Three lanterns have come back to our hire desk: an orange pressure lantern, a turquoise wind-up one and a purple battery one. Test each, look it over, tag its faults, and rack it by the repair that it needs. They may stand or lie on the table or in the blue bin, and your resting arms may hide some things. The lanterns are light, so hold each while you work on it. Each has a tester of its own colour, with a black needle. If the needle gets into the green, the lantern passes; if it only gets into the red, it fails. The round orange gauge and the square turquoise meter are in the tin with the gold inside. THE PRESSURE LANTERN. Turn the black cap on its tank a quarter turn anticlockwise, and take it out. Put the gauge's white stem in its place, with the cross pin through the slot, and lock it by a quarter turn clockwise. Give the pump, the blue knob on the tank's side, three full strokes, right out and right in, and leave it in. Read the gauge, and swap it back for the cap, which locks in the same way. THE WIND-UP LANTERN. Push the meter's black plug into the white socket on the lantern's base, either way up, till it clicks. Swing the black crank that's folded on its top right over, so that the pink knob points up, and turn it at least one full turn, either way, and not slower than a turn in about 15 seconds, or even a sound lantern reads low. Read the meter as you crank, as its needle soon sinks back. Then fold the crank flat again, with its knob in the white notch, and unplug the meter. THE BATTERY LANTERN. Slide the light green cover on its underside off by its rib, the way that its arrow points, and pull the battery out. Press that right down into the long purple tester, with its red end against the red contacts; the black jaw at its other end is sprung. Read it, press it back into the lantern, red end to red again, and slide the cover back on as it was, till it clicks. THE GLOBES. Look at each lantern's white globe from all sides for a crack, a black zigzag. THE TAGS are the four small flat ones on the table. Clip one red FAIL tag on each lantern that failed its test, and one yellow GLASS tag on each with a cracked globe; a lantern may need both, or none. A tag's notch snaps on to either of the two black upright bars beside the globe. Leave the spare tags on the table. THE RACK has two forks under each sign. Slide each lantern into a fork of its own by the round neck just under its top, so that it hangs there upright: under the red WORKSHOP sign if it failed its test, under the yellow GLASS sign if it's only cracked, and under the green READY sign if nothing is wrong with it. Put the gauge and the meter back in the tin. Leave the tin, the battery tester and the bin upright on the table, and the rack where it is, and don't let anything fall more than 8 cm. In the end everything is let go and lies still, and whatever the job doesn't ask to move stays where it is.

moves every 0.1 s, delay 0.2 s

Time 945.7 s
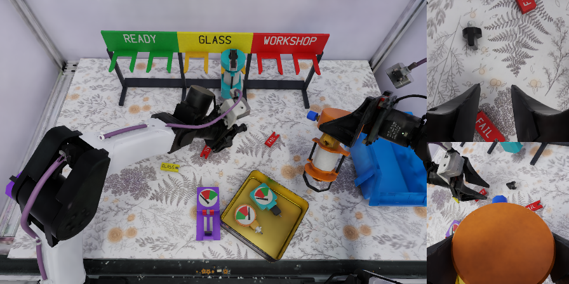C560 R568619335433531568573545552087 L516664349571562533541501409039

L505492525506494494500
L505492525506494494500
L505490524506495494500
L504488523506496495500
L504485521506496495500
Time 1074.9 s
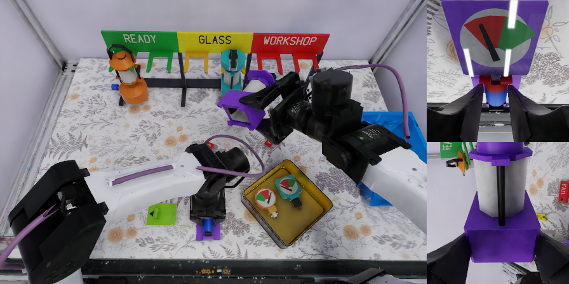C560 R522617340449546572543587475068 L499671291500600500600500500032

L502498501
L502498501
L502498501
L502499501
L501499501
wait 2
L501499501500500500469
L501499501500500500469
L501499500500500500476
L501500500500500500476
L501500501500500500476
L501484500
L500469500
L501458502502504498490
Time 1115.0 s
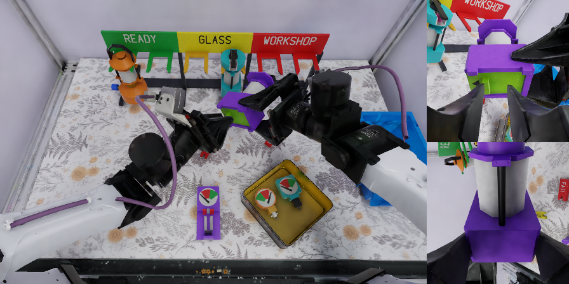C560 R522618340448547571542587474068 L509613335559491580569454444030

R495491494497500503490 L495537491510499531500
R495489494497500503490 L495534492511499531500
R495487494497500503490 L495532492511500531500
R494485494497500503490 L494531492512500531500
R494483494497500504490 L494531492512500531500
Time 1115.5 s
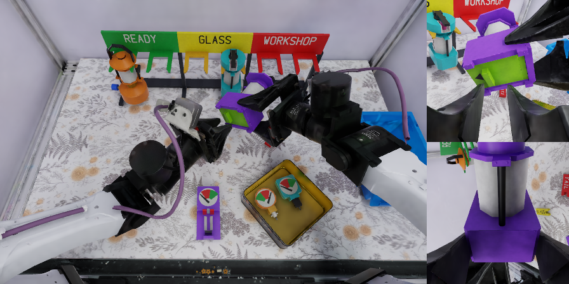C560 R521617338447547570540587472068 L509616332562494578577487437030

R494481494497500504490 L494531491512500531500
R494479494497500505490 L494531492512500531500
R493479493497500505490 L493531492512500531500
R493480493497500505490 L493531492513501530500
R492481492496499505490 L493531492513501530500
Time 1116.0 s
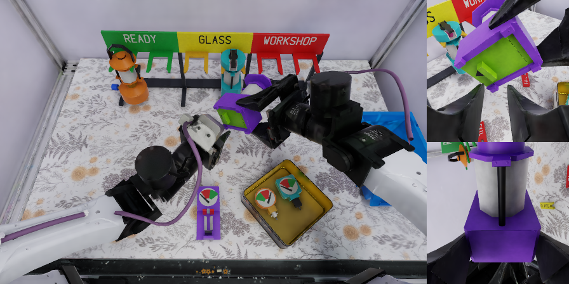C560 R520615337446548569537587468068 L509619330565498576575518437030

R492483492496499505490 L493530491513501530500
R493483492496499505490 L494529492514501530500
R492485491496499505490 L494529492514501530500
R492485491496499505490 L493530492514501530500
R491485491496499506490 L493531492514502530500
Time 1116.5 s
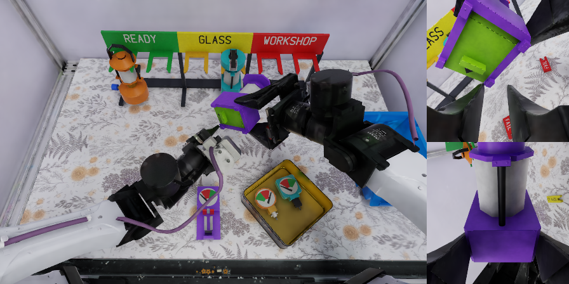C560 R518612335445548568533588465068 L509621328567501574564550442030

R491486492496499506490 L493532492513502530500
R492487492496499506490 L494532492514502529500
R491489491496498506490 L495532492514502529500
R491491489496498506490 L495533492514503529500
R490493489496498506490 L495532493514503529500
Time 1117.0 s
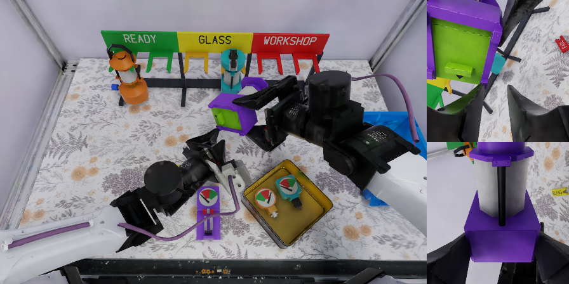C560 R517612334444548567529587461068 L508624326568505573544577454030

R489496488495497506490 L496532493514503529500
R488499487494497506490 L497534492514503529500
R488503486494497506490 L497536492514503530500
R491506488494498505490 L497535492514503529500
R492507490494498505490 L496532493515503529500
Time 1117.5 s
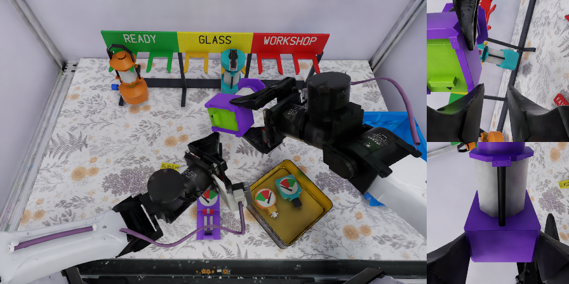C560 R514610331441548565524587458068 L508627324570509571516595472030

R492506492495498505490 L495530493516503528500
R491504492496498505490 L495529492516503528500
R491504491496498505490 L495529492516503527500
R492502492497498504490 L496526494511502521500
R493501493497498504490 L496526494511502521500
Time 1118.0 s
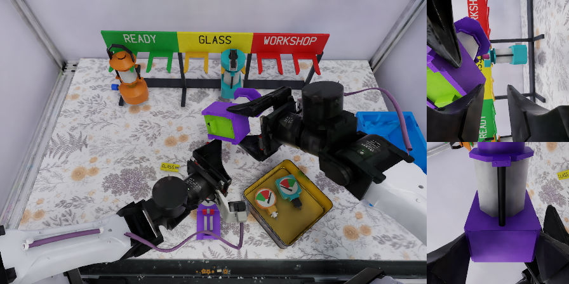C560 R513614329440549563521586453068 L508630323570513570490599491030

R493502493496499505490 L495526494512502522500
R494502494497499504490 L495527493508502519500
R494501494497498503490 L495527494504501515500
R495499496498498502490 L495524495501500510500
R496497497 L496524496499500507500
